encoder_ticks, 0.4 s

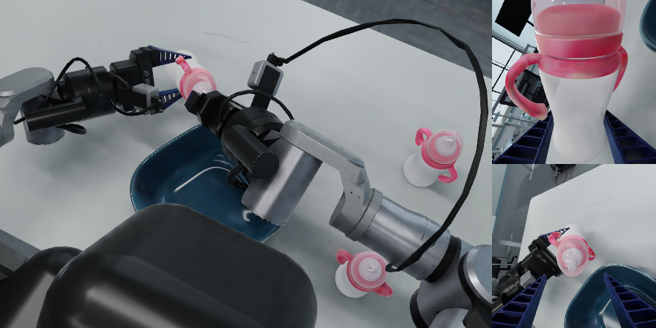R joints -70 -31 63 -107 -40 55 2, 407 152 208, 46 61 -64, 17 -77 -61, 80. L joints -18 59 -37 -76 -6 -28 84, 481 252 106, 70 -64 -30, -61 -32 -73, 60. Camera 90 -62 1037, 28 14 -95, 44 -90 0
1248,1697,2770,834,1597,2672,2073,80,1843,2725,1626,1185,1981,1725,3008,60

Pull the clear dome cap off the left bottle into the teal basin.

1249,1708,2768,842,1607,2673,2080,80,1841,2725,1626,1185,1981,1722,3008,19
